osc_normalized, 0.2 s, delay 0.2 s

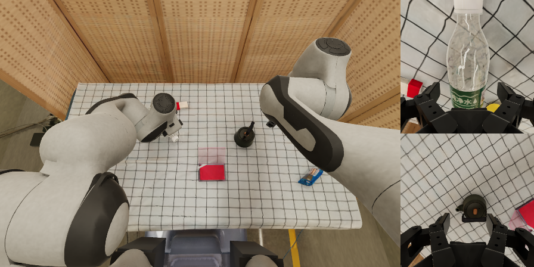R 552 -265 248, 0 0 -100, -84 55 0, 55. L 614 191 58, 26 22 -94, -63 78 0, 85. Camera 230 -1 862, 38 1 -93, 4 -100 0

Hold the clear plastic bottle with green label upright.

[0.000, 0.000, 0.000, 0.000, 0.000, 0.000, -0.29, 0.013, 0.010, -0.051, 0.000, 0.000, 0.000, -1.00]
